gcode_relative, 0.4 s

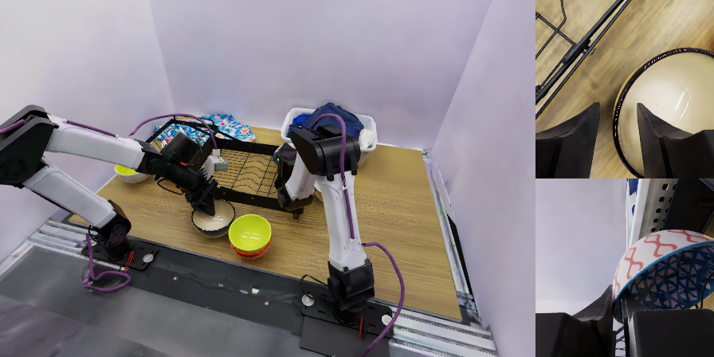R 455 -60 120, 100 -2 3, 3 -10 -99, 8. L 193 115 39, 30 -59 -75, -73 -65 22, 39. Camera -330 -207 652, 74 20 -65, 27 -96 0

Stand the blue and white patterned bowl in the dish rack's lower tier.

T1 G91 G1 X11.8 Y-5.7 Z-4.2 A-0.5 B8.5 C-0.9 S0.0
T2 G91 G1 X0.0 Y0.0 Z0.0 A0.0 B0.0 C0.0 S38.4
